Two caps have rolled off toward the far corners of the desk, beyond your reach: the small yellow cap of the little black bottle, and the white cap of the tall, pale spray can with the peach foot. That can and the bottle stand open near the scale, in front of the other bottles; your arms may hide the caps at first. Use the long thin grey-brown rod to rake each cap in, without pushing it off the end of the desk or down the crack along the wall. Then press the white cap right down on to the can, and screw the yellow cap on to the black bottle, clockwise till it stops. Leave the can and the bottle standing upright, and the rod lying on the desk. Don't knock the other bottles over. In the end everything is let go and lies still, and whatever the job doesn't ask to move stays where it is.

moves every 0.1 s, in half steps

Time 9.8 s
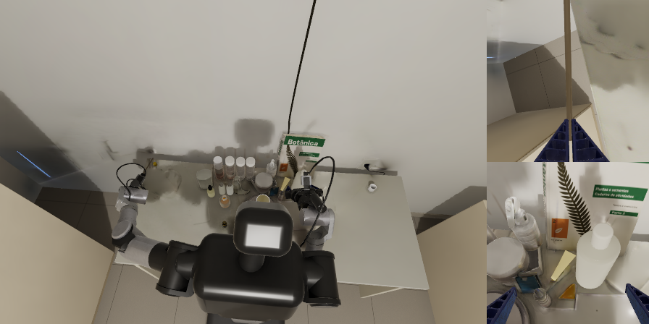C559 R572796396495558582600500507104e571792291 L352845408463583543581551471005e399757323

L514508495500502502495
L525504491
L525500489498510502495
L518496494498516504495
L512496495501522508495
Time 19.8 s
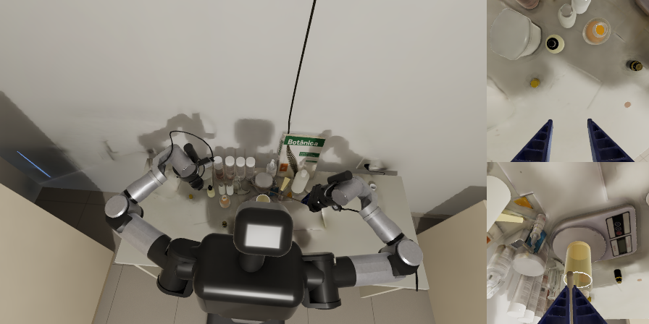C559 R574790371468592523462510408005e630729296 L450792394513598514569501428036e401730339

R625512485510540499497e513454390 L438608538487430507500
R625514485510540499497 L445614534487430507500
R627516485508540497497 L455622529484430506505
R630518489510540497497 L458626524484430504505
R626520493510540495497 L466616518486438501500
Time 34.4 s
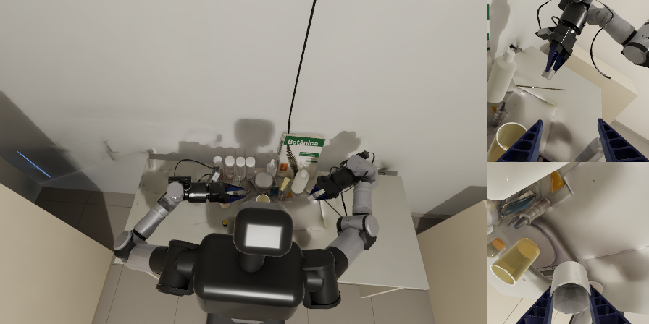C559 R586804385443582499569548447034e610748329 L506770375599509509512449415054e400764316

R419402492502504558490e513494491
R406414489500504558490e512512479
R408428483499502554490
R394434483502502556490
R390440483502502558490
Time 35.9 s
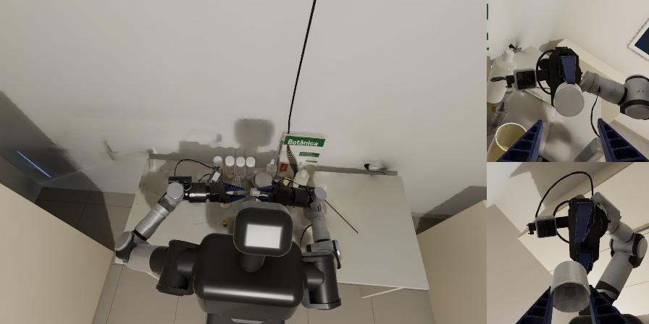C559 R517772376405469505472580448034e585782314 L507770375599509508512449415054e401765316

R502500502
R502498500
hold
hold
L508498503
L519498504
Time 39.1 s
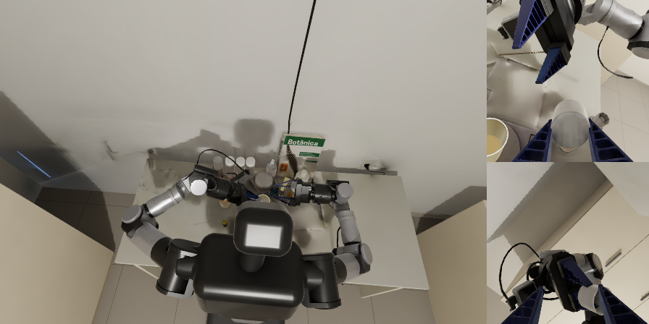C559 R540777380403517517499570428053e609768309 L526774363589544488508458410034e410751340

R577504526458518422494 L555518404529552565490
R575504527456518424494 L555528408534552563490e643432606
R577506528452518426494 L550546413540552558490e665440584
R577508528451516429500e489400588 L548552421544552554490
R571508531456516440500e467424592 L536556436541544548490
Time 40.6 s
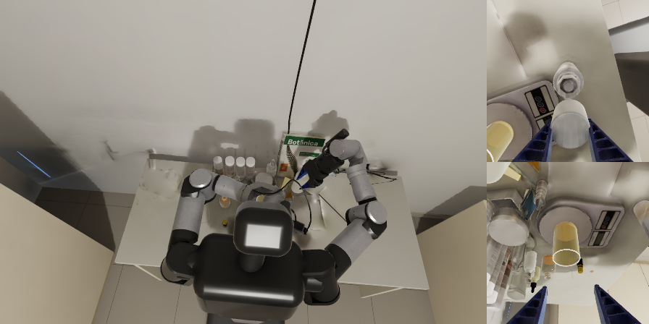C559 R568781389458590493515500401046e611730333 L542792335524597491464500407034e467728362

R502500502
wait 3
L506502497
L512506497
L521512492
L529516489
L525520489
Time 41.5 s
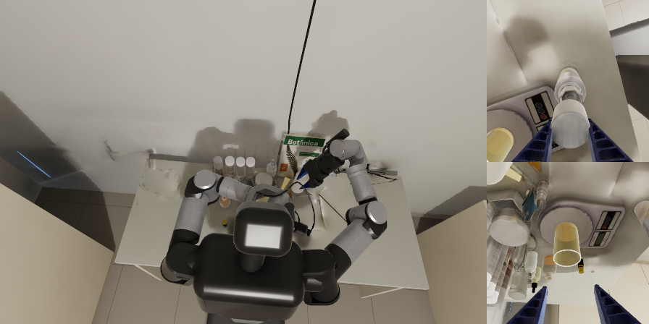C559 R568781389458590493515500401046e611730333 L546795334524597491464500407034e471729361

L517524492
L510526495
L504528496
L502528496
L501526494
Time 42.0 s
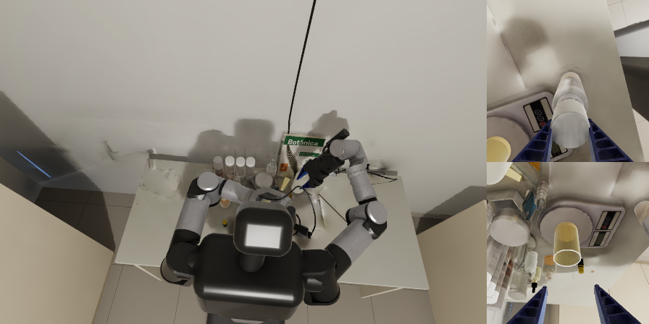C559 R568781389458590493515500401046e611730333 L548801334524597491464500407034e472732360

L501522494e502498500
L502518496e502494500
L500512500
L502512500
L500510500
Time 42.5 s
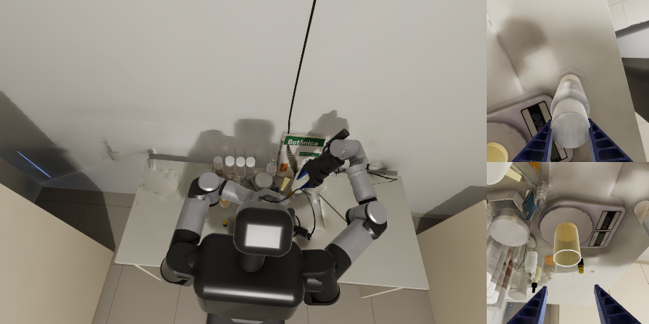C559 R568781389458590493515500401046e611730333 L548804334525596491464500407034e472732360

L498512498
L498510498
L498508498
L498508498
L498506496
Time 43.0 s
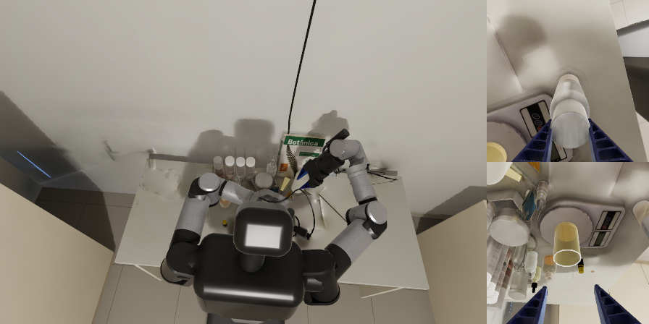C559 R568781389458590493515500401046e611730333 L548806334524597491464500407034e472733360

L502500496
L502500496
L502500496
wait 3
L500502500
L500506500
L500510500
L498512500
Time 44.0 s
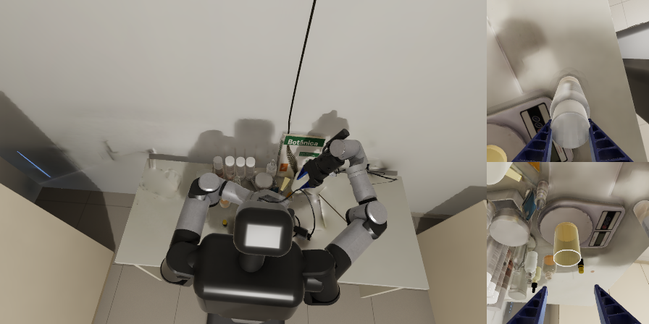C559 R568781389458590493515500401046e611730333 L549806334525596491464500407034e473733360

L496512500
L492510501
L492510501
L492508501
L500500500500500500490
hold
L500498500
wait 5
L500498500
L500496502500500504490
L500492502
L502488502
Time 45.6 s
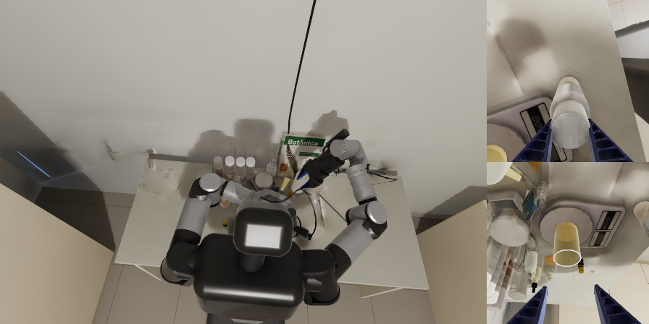C559 R568781389458590493515500401046e611730333 L549805333524597490464500407034e473733360

L500492500
L498496502
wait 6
L500502500
hold
L500506500
L500508500
Re506480497 L500510498
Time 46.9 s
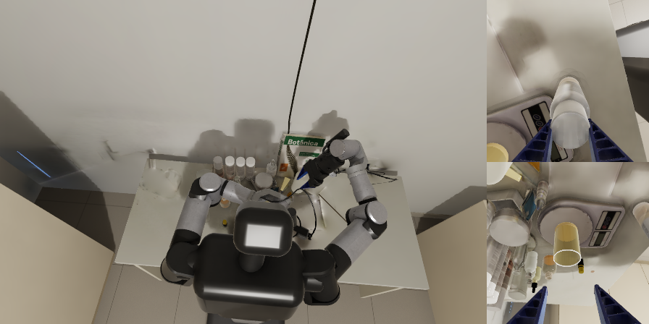C559 R568781389458590493515500401046e611729333 L549805334524597491464500407034e473732360

Re506476495 L502508498
R504500502 L502500498500500500514e502486502
L502492498e500480502
L497472508500496496518
L493458511497492492508
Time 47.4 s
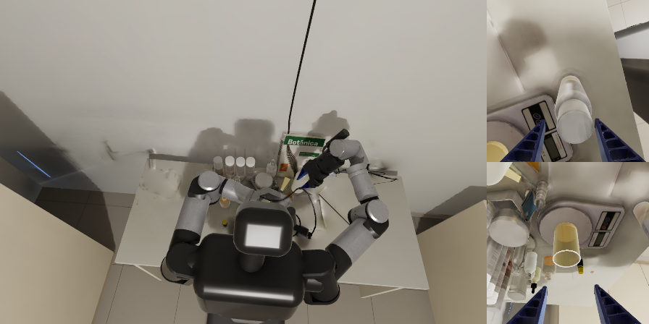C559 R568781389458591493515499401046e612727333 L549801334526596491465500406050e469730361

L483450528496478478505
Re504480498 L470452539495468468500
R498500500e504480498 L441476554494456456500
R498502498 L426494560492448444500
R473500491502496498500 L405522550495448446500
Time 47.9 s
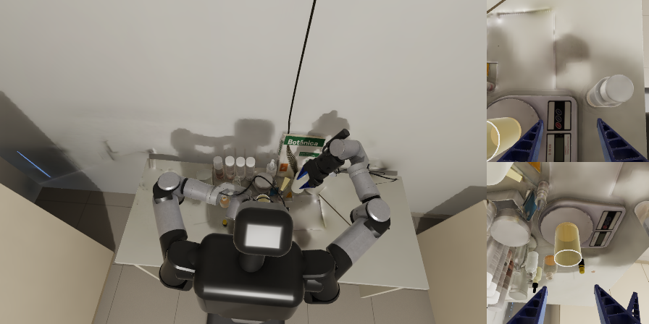C559 R567781389458591494515500401046e612725333 L536793350561579506504504400053e433735357

R452502485502494496500 L397534538499452448500e293590380
R423504476502492496500 L392546525501460454500e317578343
R400506470501490494500 L390554525502462458500
R382512462501486494500 L394560521504472463500
R375516458501486494500 L391568519505478469500
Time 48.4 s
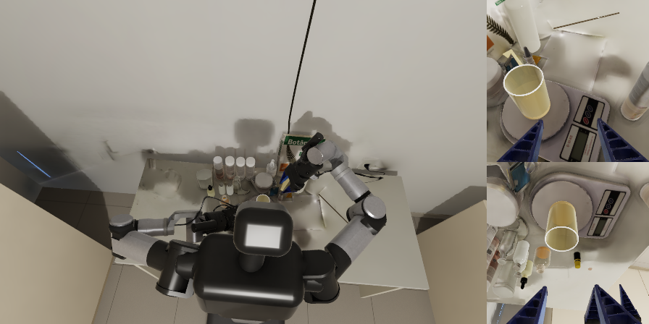C559 R545782384463593493520501402046e608726336 L511803360583546532535502406053e394748322

R375524456499484492500 L390576521504488476500
R377530456501484492500 L388580521504496479500
R381540458501486492500 L388582523506504483500
R385548455501486492500 L393586517505512485500
R391560457499486492500e421536536 L397590512501522492500
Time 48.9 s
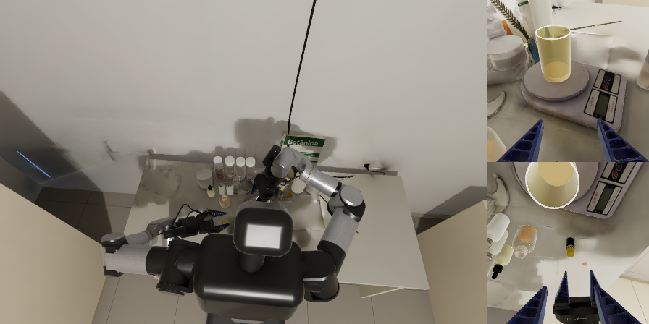C559 R514791375471595492530502405046e592730346 L485821364592527529530500405053e391752309

R397568458499486492500e415542531 L401592512501528494500
R404580461499488492500 L415584511502528498500
R410588465501488492500 L426578505500524500500
R420594466501488490500 L448556505500518500500
R427600469501490490500 L462542504498512502500
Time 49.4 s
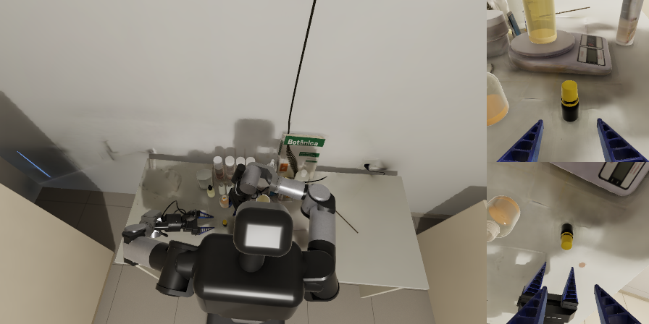C559 R489811368477597492540502408046e570741351 L468837365597523509509501400053e402764321

R441594476501490492500 L482520502498506502500
R454584479499492492500 L492510501
R473564487499494492500 L500504496
R485546489499496494500 L500504496
R500526498 L500502496
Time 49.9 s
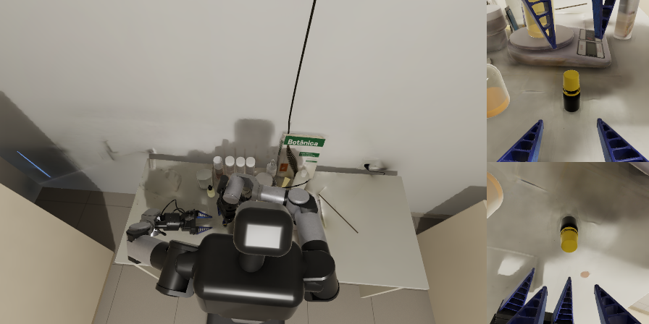C559 R478826364482598491544500410046e555747349 L466839366597524507507501400053e405766323

R506514497 L500504496
R508508499 L500502496
R508508497
R508508497
R506504499
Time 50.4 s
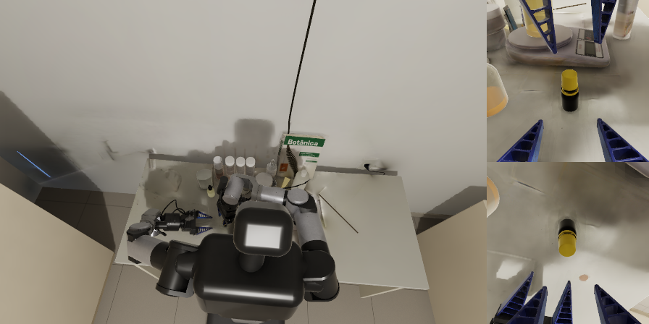C559 R479827364482598491545500411046e555747349 L467839365597524507507500400053e405766323

hold
hold
hold
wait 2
R502508502 L508504501
R502518504 L516508500
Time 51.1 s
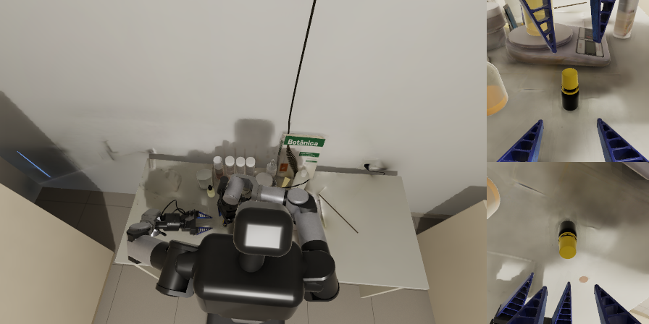C559 R479828364482598491545500411046e555747349 L467840365597524507507500400053e406767323

R507536505500498500500 L532516501
R507548507 L545522504
R507550505500500500493 L547520505
R504544504500500500493 L541518508
R502534500498500500492 L537514506502500500496
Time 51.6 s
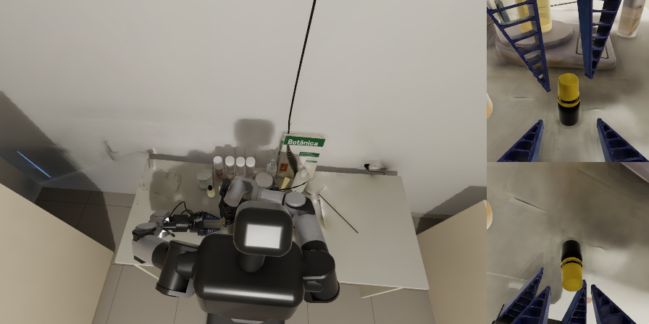C559 R480838366482598491547501412039e553751347 L477845366597524507507500400053e410770324

R502528500498500498495 L535510505
R502518498 L530508503502502500493
R500510498 L532506503502502500495
R500504498500502500465 L523504506
R500504498500500500465e500492504 L517502504
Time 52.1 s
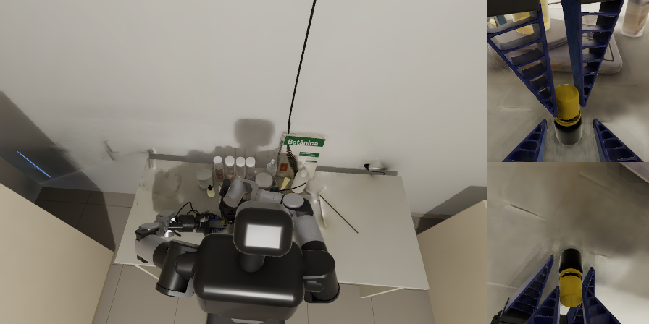C559 R480841366482598491547500412021e552753347 L483847366597525507507500400046e412772325

R500502496500500500480e500490504 L510500503500500498460
R502502500500500500481 L504500504500500500460
R502502500500500500481 L500500504500500500468
L502498502500500500476
L502498502500500500476
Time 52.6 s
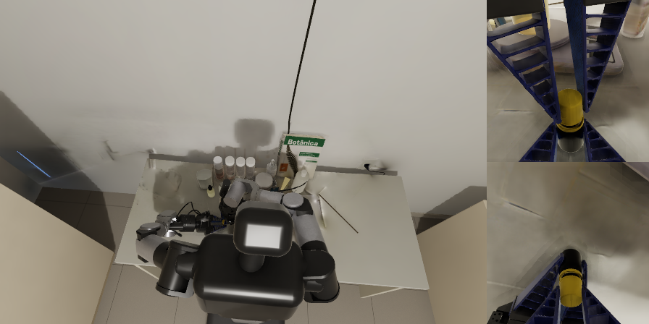C559 R480841366482598491547500412021e552752347 L484847366597525507507500400025e413773325

L502498502502500500476
hold
hold
R500502500500516500490
R500502500500534500490
